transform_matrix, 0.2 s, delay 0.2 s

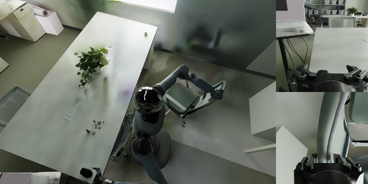R -637 -551 196, -41 -49 -77, 82 -57 -8, 39. L 367 493 125, 94 -5 -34, -5 -100 0, 101. Camera -28 362 1448, 15 -49 -86, -96 -29 0
right matrix: 0.396 0.820 -0.414 -0.637 0.661 -0.567 -0.491 -0.551 -0.637 -0.080 -0.766 0.196; gripper: 0.039
left matrix: 0.338 -0.055 0.940 0.367 -0.019 -0.999 -0.051 0.493 0.941 -0.001 -0.338 0.125; gripper: 0.101

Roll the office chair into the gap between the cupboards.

right matrix: 0.327 0.876 -0.355 -0.644 0.695 -0.477 -0.538 -0.625 -0.641 -0.071 -0.764 0.198; gripper: 0.036
left matrix: 0.338 -0.055 0.940 0.367 -0.020 -0.998 -0.051 0.493 0.941 -0.001 -0.338 0.125
